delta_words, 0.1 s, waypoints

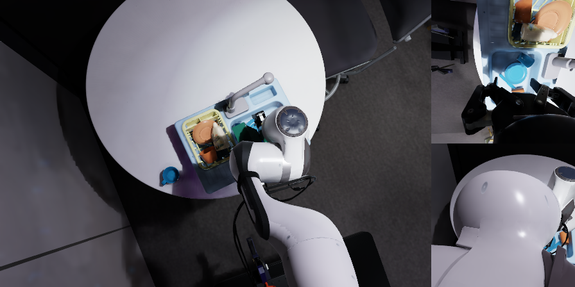R 153 1006 193, -4 100 9, -42 -10 90, 88. Camera 1145, 0 99 17, 100 0 0

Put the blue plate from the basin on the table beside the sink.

R down 10 tipaway 0 close 40
